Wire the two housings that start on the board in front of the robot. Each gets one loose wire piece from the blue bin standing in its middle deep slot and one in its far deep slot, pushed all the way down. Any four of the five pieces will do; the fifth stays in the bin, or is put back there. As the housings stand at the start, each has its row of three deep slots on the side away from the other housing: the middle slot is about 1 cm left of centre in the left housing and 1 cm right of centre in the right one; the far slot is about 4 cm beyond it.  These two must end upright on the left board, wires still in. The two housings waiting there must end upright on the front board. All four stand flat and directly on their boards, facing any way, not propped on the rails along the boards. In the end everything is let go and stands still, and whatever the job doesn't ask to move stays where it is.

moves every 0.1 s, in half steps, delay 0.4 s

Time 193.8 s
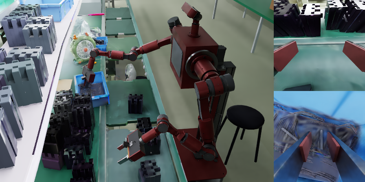C534 R392780672470594484452500588030e492714688 L475759471423563493491501600091e598756475

R486518499
R492510499
R498506500
hold
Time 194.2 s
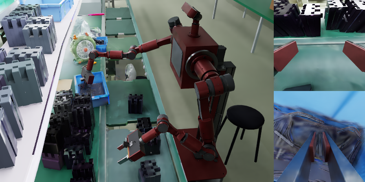C534 R389785672470594484451500587012e490711688 L475759471423563493491501600091e598756475

hold
hold
R500500500500500500488
R500500500500500500488
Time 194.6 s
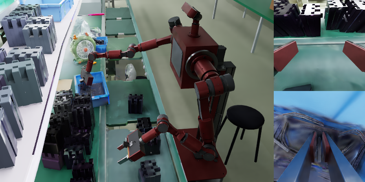C534 R388786672470594484451500587012e488708688 L475759471423563493491501600091e598756475

hold
hold
hold
hold
